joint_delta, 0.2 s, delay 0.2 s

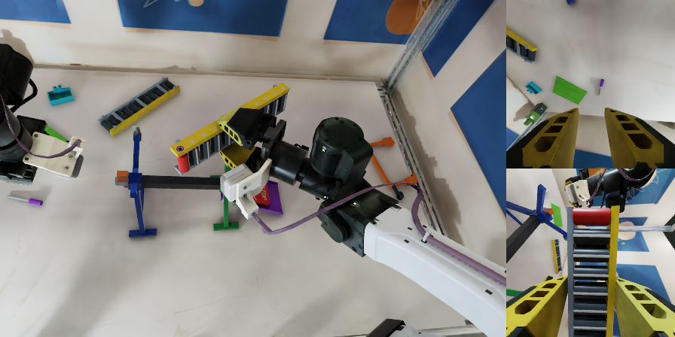R joints 30 74 46 24 -28 -90, 327 -32 278, 53 84 -9, 7 6 100, 54. L joints -5 94 85 -68 -9 95, 346 305 160, 22 14 -97, -97 16 -19, 32. Camera -1 -2 699, 53 -14 -84, -8 -99 12

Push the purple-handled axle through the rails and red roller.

R500500500500500500488 L478560410592337543501
